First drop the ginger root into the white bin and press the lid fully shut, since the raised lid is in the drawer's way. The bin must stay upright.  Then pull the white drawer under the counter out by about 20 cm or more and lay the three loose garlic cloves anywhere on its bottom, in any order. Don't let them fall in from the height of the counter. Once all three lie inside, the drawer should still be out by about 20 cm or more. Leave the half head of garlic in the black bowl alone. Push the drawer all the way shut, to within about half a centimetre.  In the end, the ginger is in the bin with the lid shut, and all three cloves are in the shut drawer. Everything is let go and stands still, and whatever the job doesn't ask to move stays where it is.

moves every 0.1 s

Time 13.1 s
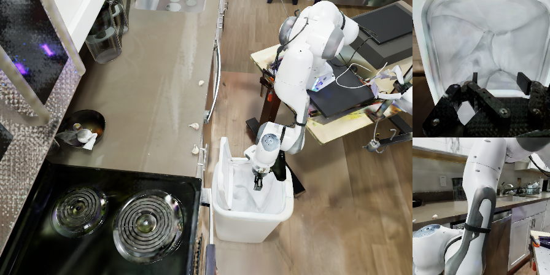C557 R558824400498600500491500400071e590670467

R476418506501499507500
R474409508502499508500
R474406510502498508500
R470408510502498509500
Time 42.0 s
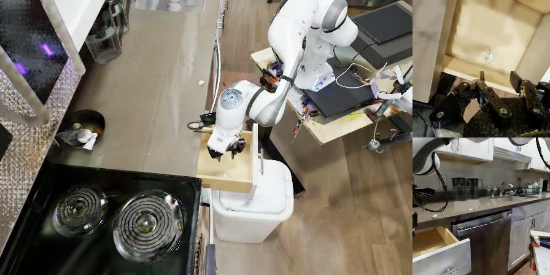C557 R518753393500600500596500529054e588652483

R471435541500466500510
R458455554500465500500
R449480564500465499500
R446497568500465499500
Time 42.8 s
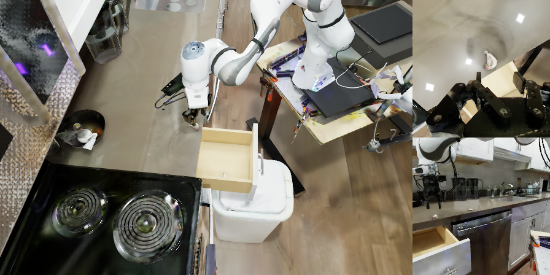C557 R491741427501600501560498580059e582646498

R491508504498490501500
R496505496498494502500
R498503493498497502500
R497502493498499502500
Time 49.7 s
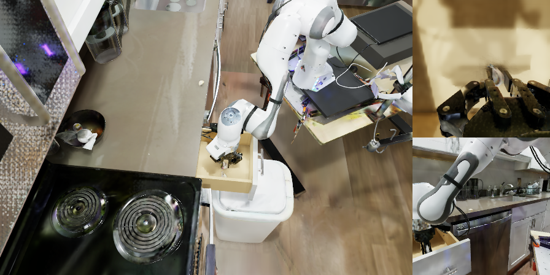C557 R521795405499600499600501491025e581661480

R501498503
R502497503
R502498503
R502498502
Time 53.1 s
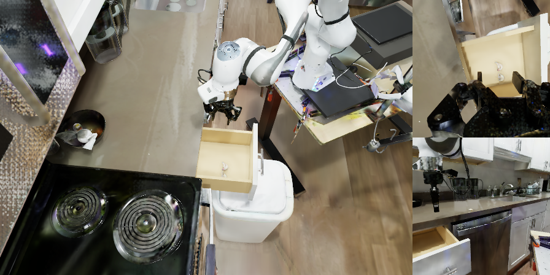C557 R513737426498600502594503466057e598635503

R479501583497511497500
R479503581497510498500
R477503578496509500500
R475502575496508501500
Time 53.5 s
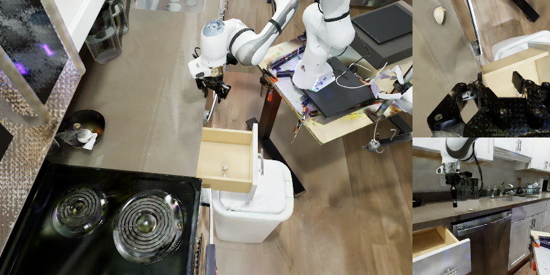C557 R505738454501600504589501454057e600631511

R474503574495508501500
R473504574495508501500
R474507565495507502500
R475510557496506502500
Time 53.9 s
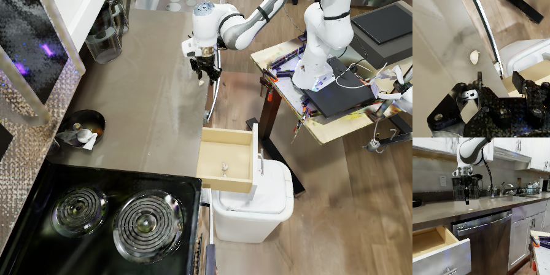C557 R498739479502600504583501444057e601630517

R480510537496504502500
R484509522496502502500
R487506505496500502500
R489503496496498502500
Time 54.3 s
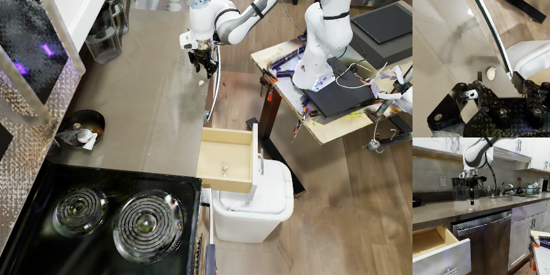C557 R496741489502600503580500440057e601629519

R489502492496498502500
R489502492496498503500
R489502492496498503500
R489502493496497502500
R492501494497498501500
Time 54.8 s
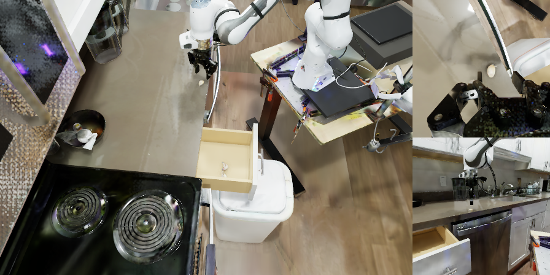C557 R495742488501600501581500441057e601629519

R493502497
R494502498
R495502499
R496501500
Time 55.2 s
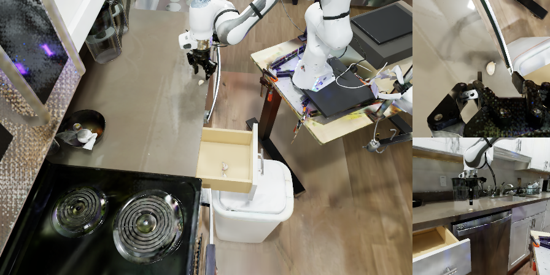C557 R494742488500600500581500442057e600630519

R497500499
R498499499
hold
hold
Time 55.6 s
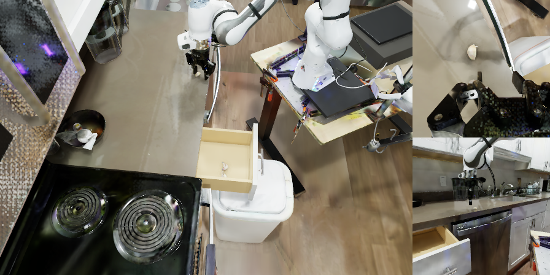C557 R493742487500600500581500442057e599630519

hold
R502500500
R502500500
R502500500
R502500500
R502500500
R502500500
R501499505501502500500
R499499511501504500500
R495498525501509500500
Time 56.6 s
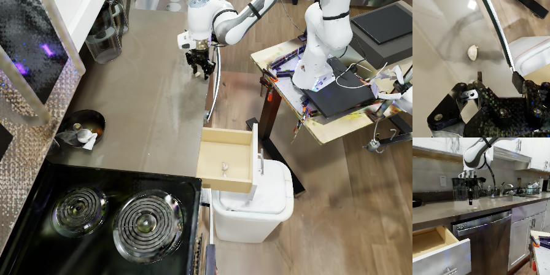C557 R493742488500600500581500441057e599630519

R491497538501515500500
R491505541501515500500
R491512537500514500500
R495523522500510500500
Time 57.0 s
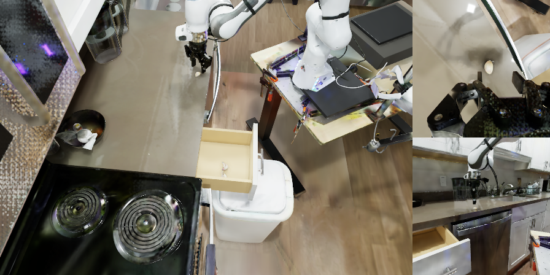C557 R490743500501600500573499432057e598630521

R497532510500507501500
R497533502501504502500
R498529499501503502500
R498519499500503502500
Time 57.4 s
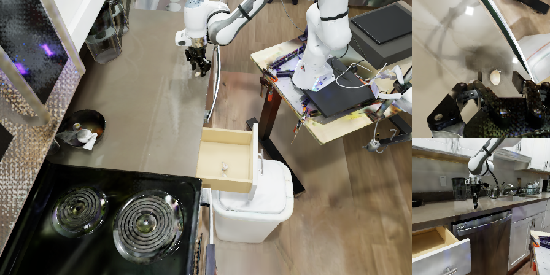C557 R490751502502600500572498430057e594632520

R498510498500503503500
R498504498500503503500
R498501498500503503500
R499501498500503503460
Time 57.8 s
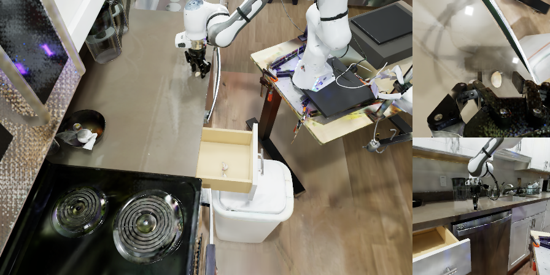C557 R490754502503600500572498430055e593633520

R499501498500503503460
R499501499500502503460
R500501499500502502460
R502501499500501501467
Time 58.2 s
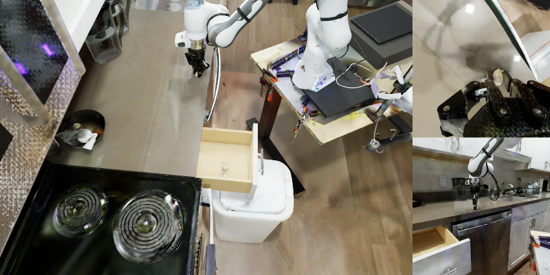C557 R489753501501600500570499429021e593633520

R503501500501501501477
R503502501501500501483
R503502501501500500483
R503502501501499500483
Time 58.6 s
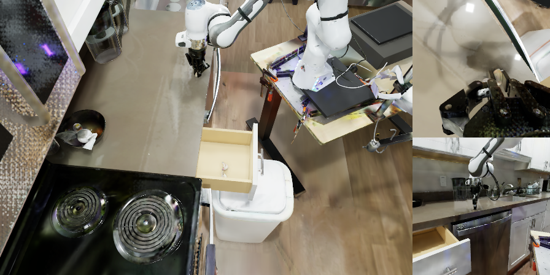C557 R489753501500600499570500428017e593632520

R503502501
R503502501
R503502501
R502502501
R502502501
R502502501
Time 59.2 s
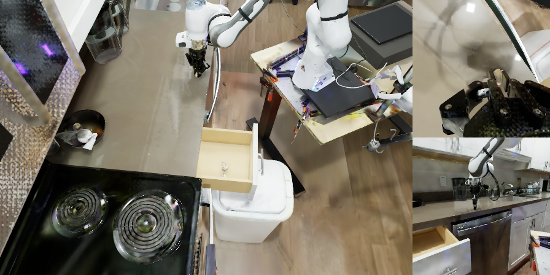C557 R489753501499600500570500429017e594632520

R502502501
R502502501
R502502501
R502502501
R502502501
R502502501
R502502501
R502502501
R502502501
R502502501
R502502501
R502495501
R502489501500499499490
R502471498500496499490
R502453496500493499490
R502446471500490500490
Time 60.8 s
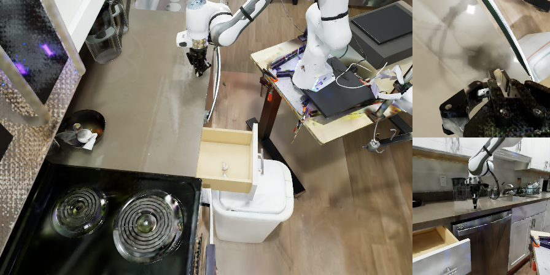C557 R490751500500600501571500430017e595632520

R502445448499487500490
R503459426499485500490
R503473416500485500490
R502484414500486500490
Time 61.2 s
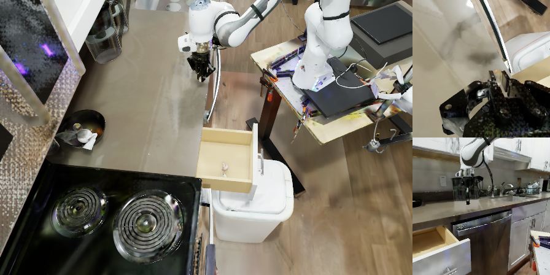C557 R494740478499600499581500442017e599630517

R499489415501487500490
R498492415501487499490
R498493415501487499490
R507493417501488499490
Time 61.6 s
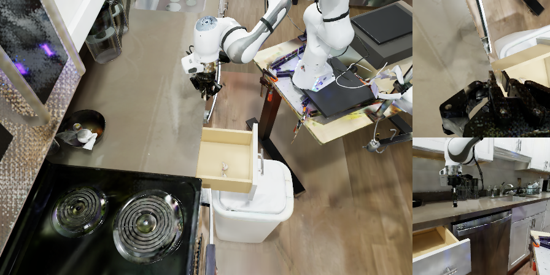C557 R499740455499600500588501453017e597632511

R515493419501488499490
R529493427501488499490
R540493434500488499490
R543510446500488499490
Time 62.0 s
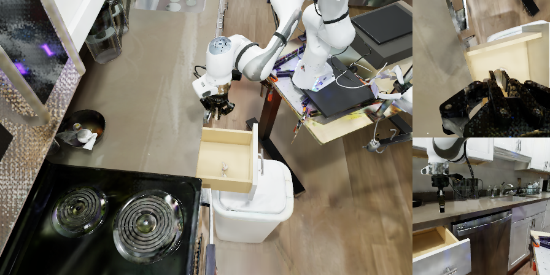C557 R512741428500600500594500467017e596635504

R541528456500488500490
R525553473500488500490
R510571484499488501490
R496582492499488501490
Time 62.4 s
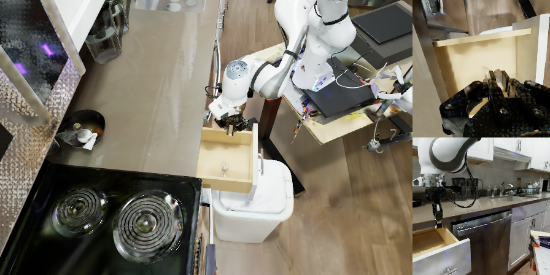C557 R524757420501600502598500479017e595638499

R489586496498487501490
R487579495498488501490
R487572494498491500490
R486554494498494501490
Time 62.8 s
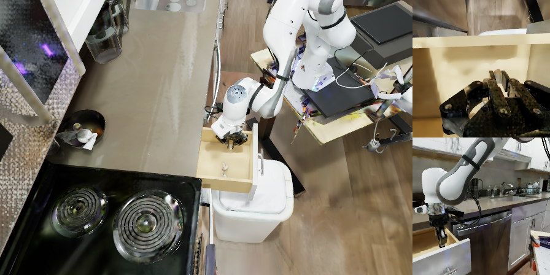C557 R526784421501600502599499488017e586646492

R485539493497496501490
R482523493497497501490
R481513492498498501490
R480507492498498502490
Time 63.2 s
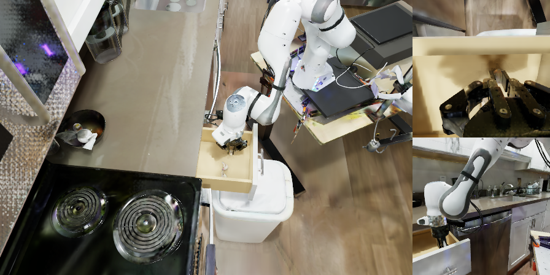C557 R527794421502600502599499489017e582652489

R480505492498498502490
R481502492498498502532
R481500493498498502532
R481497493498499502531
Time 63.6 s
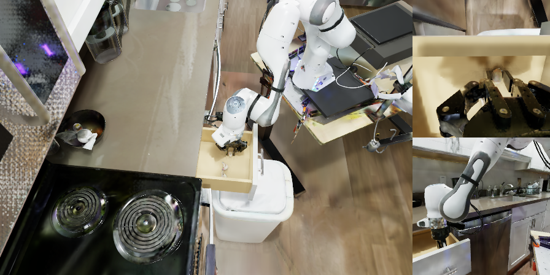C557 R527796421501600502599499490032e581653489

R481496493498499501521
R482495493498499501512
R482496493
R485497494
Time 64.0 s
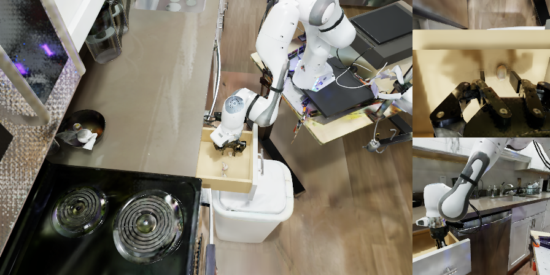C557 R525795420500600501600500490048e581653488

R490499497
R495500499
hold
R502500501
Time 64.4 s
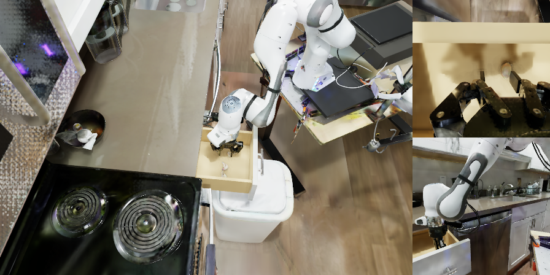C557 R521795419499600500600501491048e580655488

R504499500
R504498500
R504498500
R503498500
R502498501
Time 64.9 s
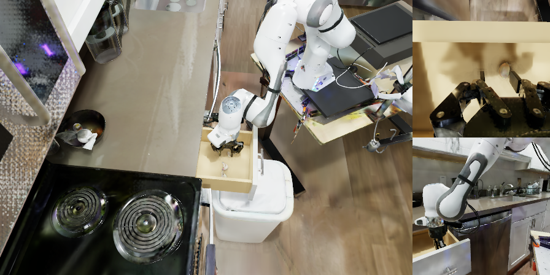C557 R522795419500600500600500491048e580655488

R501498501
R501498501
R501498501
R501498500
R501498500
R501498501
R500498501
R500498501
hold
